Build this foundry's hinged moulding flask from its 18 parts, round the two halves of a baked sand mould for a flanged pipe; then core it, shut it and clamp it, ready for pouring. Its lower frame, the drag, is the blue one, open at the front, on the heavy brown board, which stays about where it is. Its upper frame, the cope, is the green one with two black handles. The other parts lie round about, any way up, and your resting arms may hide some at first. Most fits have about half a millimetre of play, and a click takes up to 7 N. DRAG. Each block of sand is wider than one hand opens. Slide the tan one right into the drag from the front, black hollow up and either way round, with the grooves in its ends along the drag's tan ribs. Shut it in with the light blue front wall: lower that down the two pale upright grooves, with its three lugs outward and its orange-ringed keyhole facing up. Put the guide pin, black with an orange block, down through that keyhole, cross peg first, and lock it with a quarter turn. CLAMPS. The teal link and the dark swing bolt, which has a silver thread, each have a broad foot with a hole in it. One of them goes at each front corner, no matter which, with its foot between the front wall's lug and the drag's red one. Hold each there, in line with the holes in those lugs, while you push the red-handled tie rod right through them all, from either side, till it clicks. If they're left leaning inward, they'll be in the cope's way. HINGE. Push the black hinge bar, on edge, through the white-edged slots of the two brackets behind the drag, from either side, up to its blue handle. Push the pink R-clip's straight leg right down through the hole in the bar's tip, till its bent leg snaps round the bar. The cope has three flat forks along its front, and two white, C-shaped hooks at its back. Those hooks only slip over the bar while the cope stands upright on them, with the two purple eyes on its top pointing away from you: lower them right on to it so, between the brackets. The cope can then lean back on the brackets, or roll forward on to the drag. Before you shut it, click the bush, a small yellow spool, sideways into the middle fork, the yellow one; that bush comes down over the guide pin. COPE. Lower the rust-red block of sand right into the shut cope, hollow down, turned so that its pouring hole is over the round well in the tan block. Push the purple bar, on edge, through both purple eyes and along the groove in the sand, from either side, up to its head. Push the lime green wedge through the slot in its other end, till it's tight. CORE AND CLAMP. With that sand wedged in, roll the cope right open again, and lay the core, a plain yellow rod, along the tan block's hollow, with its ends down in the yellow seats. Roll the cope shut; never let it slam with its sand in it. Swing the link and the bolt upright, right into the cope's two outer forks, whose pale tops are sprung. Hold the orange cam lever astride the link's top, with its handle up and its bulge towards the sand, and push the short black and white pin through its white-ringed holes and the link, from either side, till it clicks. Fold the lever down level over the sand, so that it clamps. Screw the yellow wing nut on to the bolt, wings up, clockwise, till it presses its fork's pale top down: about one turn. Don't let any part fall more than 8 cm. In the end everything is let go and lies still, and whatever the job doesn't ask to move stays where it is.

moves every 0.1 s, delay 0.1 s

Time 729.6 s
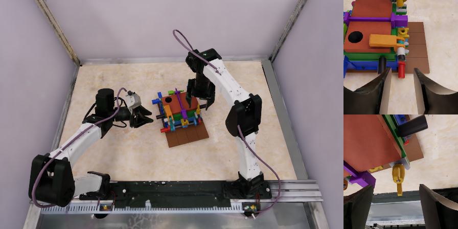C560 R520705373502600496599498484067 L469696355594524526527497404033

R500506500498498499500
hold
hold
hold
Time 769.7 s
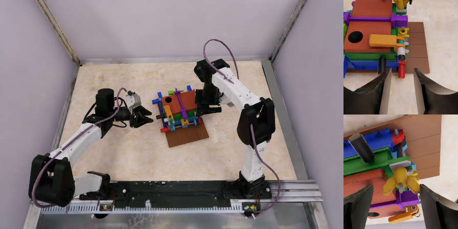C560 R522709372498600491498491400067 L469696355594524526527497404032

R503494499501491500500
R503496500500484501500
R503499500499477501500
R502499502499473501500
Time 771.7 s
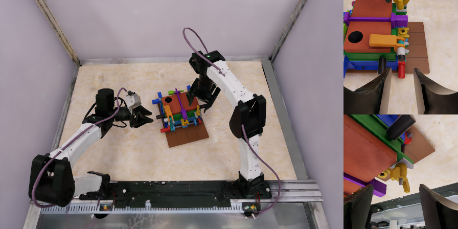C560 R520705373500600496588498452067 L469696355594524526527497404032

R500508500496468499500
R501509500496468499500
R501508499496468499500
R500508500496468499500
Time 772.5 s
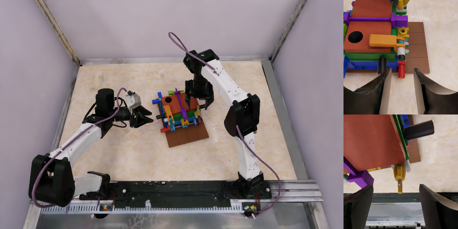C560 R519705373502600497600498496067 L469696355594524526527497404032

R501509501496495499500
R501509501496496499500
R500508501497497499500
R500505500
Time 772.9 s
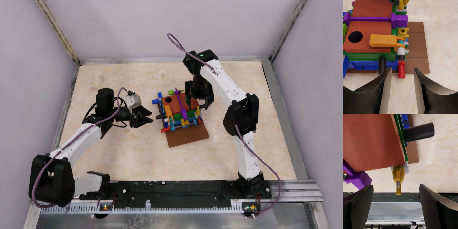C560 R519707373503600495600497501067 L469696355594524526527497404032

hold
hold
hold
hold
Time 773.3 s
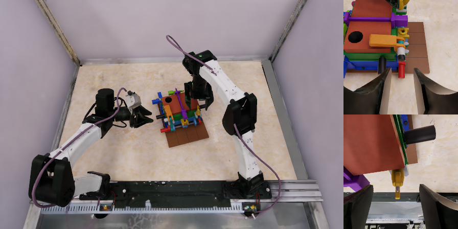C560 R519708373504600494600497502067 L469696355594524526527497404032

R499499500500493501500
R498499500500485501500
R498499500500479502500
R497501499499475502500
R497504498498473501500
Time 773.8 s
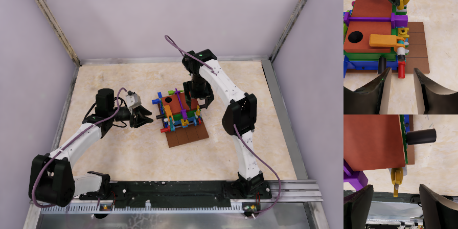C560 R519706373503600495599498514067 L469696355594524526527497404032

R497504498498472501500
R497504498499471501500
R497503498499471501500
R497502498499471501500
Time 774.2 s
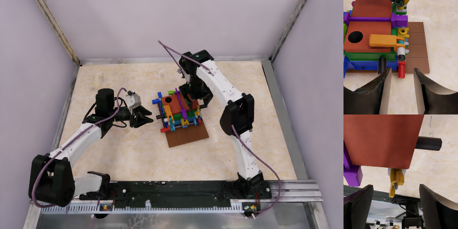C560 R518707373504600496592498538067 L469696355594524526527497404032

R497502498499471502500
R498502499499471502500
R498503499499471502500
R498503498499471501500
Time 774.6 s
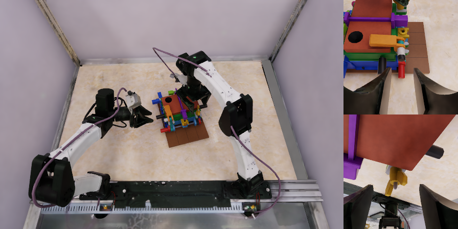C560 R518707372504600496579499561067 L469696355594524526527497404032

R497503498499471501500
R498503497499471501500
R499504497499471501500
R500504496499471501500
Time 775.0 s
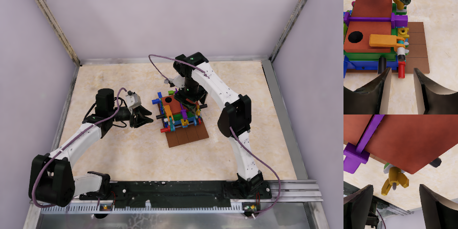C560 R517707372504600497560500580067 L469696355594524526527497404032

R499501497500471502500
R498498498501471503500
R497494500503471504500
R497492500503471505500
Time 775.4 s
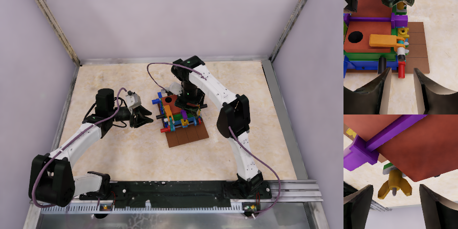C560 R518710370507600493537504593067 L469696355594524526527497404032

R497491499504471505500
R497491499504471505500
R497492499503471505500
R496493501503479505500
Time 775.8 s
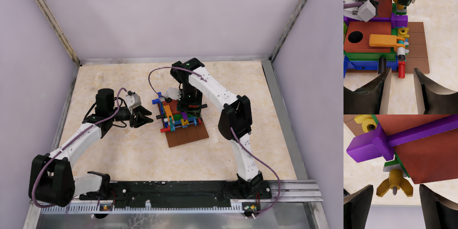C560 R518710369506600494508505600067 L469696355594524526527497404032

R497494501503487504500
R498494500503493504500
R498494499503496503500
R498493499503498503500
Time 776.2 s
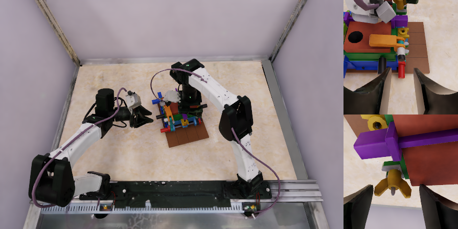C560 R518710370505600495497505600067 L469696355594524526527497404032

R497493499503499503500
R498493499503499503500
R498495499502500502500
R498498499
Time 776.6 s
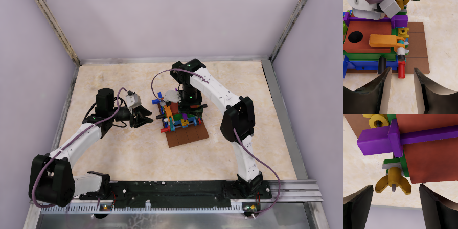C560 R518708369504600498496503600067 L469696355594524526527497404032

R498502500
R499503500
R499503500
R499503500
R499503500
R499503500
R500503500
R500503500
R500503500
R500503501499504500500
R501503501499508500500
R501502501499508499500
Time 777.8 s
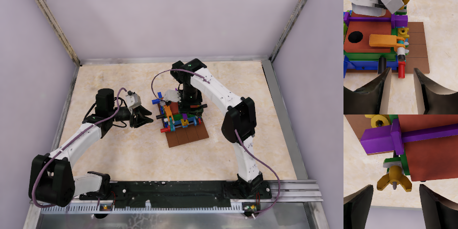C560 R518708369502600498496502600067 L469696355594524526527497404032

R501501502500506500500
R502499502500504500460
R502499502500503500460
R503499501500503500460
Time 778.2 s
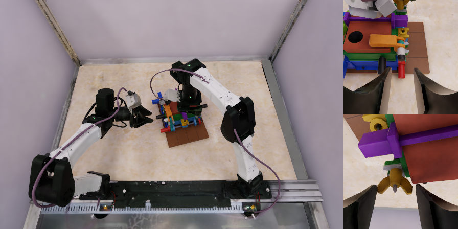C560 R517708369503600497500503600049 L469696355594524526527497404032

R502499503501502500460
R502499503501502500460
R501499502501501500460
R501500503501508499490
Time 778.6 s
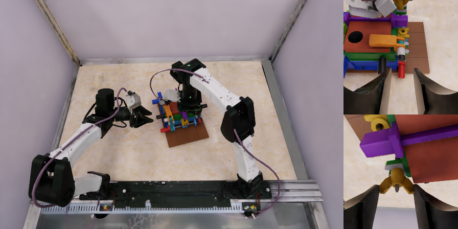C560 R517708369503600497501503600049 L469696355594524526527497404032

R501500503501515499490
R501500503501521499490
R502500503501524499490
R502500504501526499490
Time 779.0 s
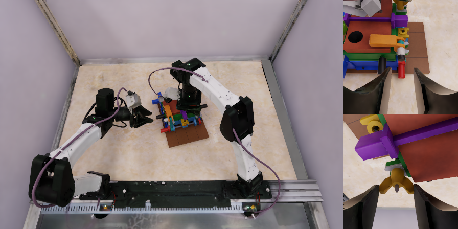C560 R517708369503600497513503599050 L469696355594524526527497404032

R502500503501527498490
R502500503501527498490
R502500503501527498490
R503500503501527498490
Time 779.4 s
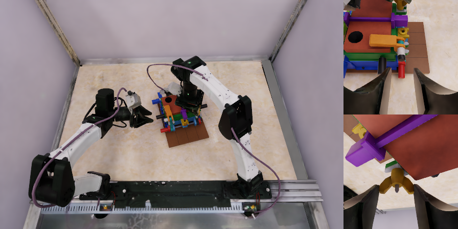C560 R517708370503600496537502593050 L469696355594524526527497404032

R503500502501527498490
R503500502501527498490
R503500502501527498490
R503500502501527498490
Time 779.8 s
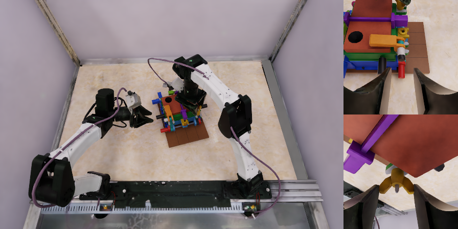C560 R517708371503600496558501581050 L469696355594524526527497404032

R503500502501527498490
R503500502501527498490
R503500502500528498490
R502500502500521498490
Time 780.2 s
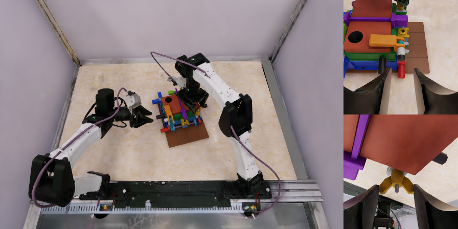C560 R518709371503600495576501564050 L469696355594524526527497404032

R502500501500514499490
R502499501501507499490
R501500501501504499490
hold
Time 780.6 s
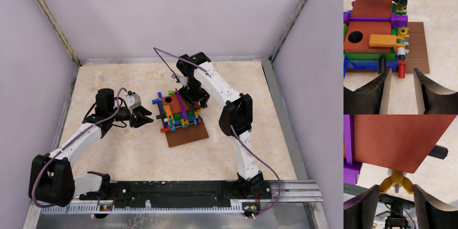C560 R518709372504600494584500554050 L469696355594524526527497404032

hold
hold
hold
R500498501500500500518
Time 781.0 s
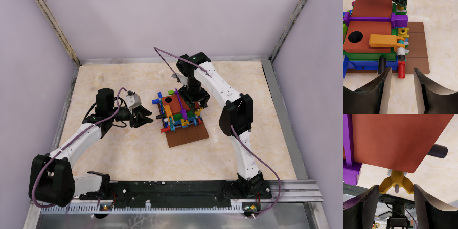C560 R518709372504600494586500552050 L469696355594524526527497404032

R498497501499500501518
R498490501501499502518
R499484499502499502500
R501480497502499502500
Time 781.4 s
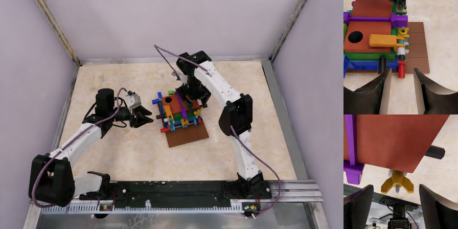C560 R517707373502600497586500551066 L469696355594524526527497404032

R501475495503499502500
R502477494502498502500
R503480494
R503481494
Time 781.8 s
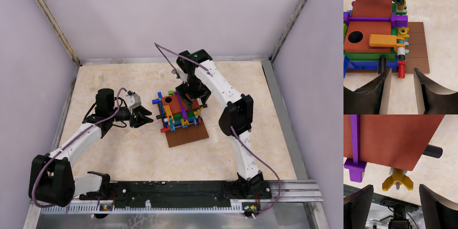C560 R516705374501600499586500551067 L469696355594524526527497404032

R502482494
R502482494
R502482494
R502484495
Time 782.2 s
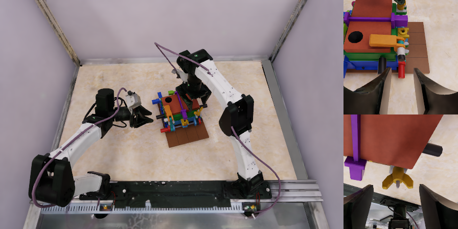C560 R517704374501600499586500551067 L469696355594524526527497404032

R501488496
R501495497
R501501497497499499500
R501505498497499498500
